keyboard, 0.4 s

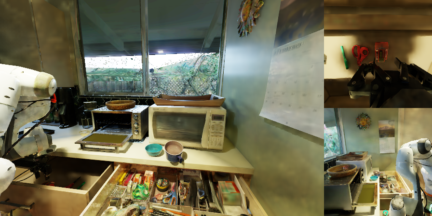R -766 585 686, -2 100 0, -99 -2 16, 70. Camera 689, 0 19 98, 100 0 0

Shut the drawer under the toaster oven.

> a14 r72 s21 i2 l4 x61
